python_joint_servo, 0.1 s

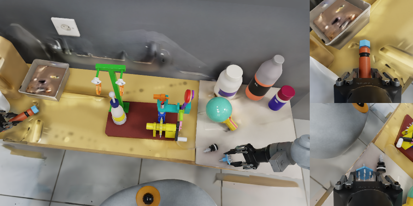R joints -143 14 65 104 -7 32 -27, 261 -344 31, 26 57 -78, 87 20 44, 41. L joints 7 -42 35 -31 -16 -12 60, 635 478 20, 39 -37 -84, -89 -39 -24, 32. Camera 84 -4 991, 45 -10 -89, -23 -97 0
right.servo_j([-2.500, 0.243, 1.142, 1.813, -0.127, 0.560, -0.466])
right.gripper.move(0.041)
left.servo_j([0.122, -0.735, 0.606, -0.540, -0.274, -0.214, 1.049])
left.gripper.move(0.032)

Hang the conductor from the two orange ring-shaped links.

right.servo_j([-2.500, 0.288, 1.167, 1.839, -0.141, 0.559, -0.476])
right.gripper.move(0.000)
left.servo_j([0.104, -0.733, 0.608, -0.541, -0.273, -0.222, 1.087])
left.gripper.move(0.000)
